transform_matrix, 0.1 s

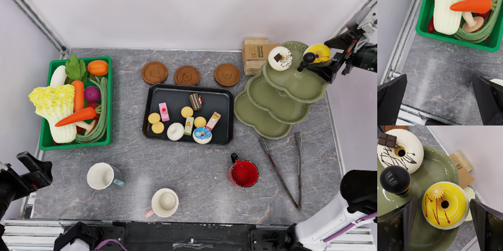R 525 -359 287, 62 67 -40, 78 -57 26, 78. L 195 420 222, 73 28 -62, 35 -94 0, 92. Camera 150 2 766, 31 0 -95, 2 -100 0
right matrix: 0.057 0.780 0.623 0.525 0.476 -0.570 0.670 -0.359 0.878 0.258 -0.403 0.287; gripper: 0.078
left matrix: 0.582 0.353 0.733 0.195 0.215 -0.936 0.279 0.420 0.784 -0.005 -0.621 0.222; gripper: 0.092

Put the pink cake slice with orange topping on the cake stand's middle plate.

right matrix: 0.115 0.711 0.694 0.512 0.461 -0.657 0.597 -0.372 0.880 0.251 -0.403 0.324; gripper: 0.077
left matrix: 0.581 0.352 0.734 0.195 0.214 -0.936 0.280 0.420 0.785 -0.006 -0.619 0.222
